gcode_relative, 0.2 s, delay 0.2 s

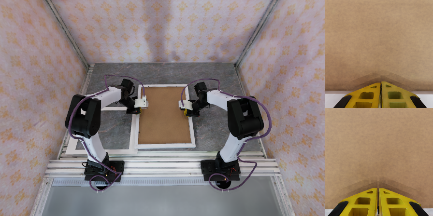R 310 -148 32, 1 47 -88, 100 1 2, 0. L 324 139 39, 0 -44 -90, -100 -2 0, 0. Camera -112 3 852, 49 0 -87, 0 -100 0

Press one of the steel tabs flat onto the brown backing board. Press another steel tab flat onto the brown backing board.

T1 G91 G1 X5.0 Y-9.3 Z16.3 A-0.2 B-0.5 C0.2 S0.0
T2 G91 G1 X4.5 Y9.2 Z16.4 A-0.3 B-0.6 C0.0 S0.0
